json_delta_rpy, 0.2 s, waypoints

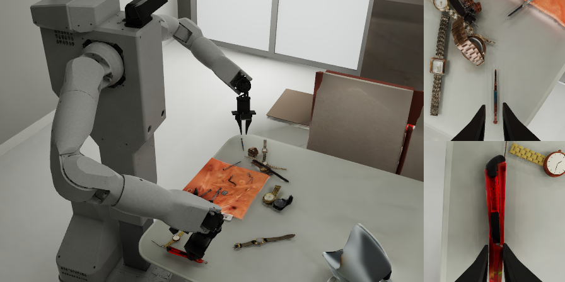R 432 -366 25, -35 3 -94, 6 100 1, 16. L 384 344 73, 14 -31 -94, -92 -40 0, 19. Camera 910 -1437 1292, -29 77 -56, 93 35 0

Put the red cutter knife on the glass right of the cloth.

{"right": {"position": {"x": 8.5, "y": -6.4, "z": -10.1}, "rotation": {"roll": -0.7, "pitch": -0.3, "yaw": -0.2}, "grip": 0.00}, "left": {"position": {"x": 0.0, "y": 0.0, "z": -0.1}, "grip": 0.23}}
